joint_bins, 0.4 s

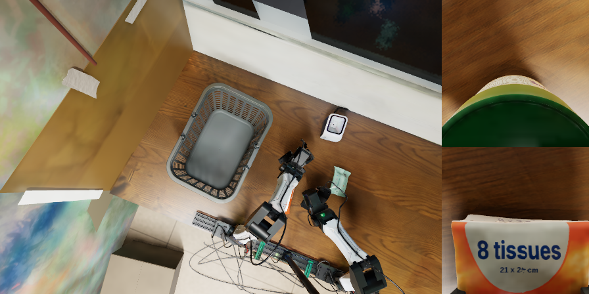R joints 45 108 60 -31 16 53, 283 -28 22, 33 -7 -94, -15 -99 2, 47. L joints -15 109 72 -33 7 16, 401 123 69, 30 -20 -93, -54 -84 1, 66. Camera 180 396 1390, 13 5 -99, 37 -93 0

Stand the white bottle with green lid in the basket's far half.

120 106 148 83 125 121 95 130 114 158 83 127 127 147
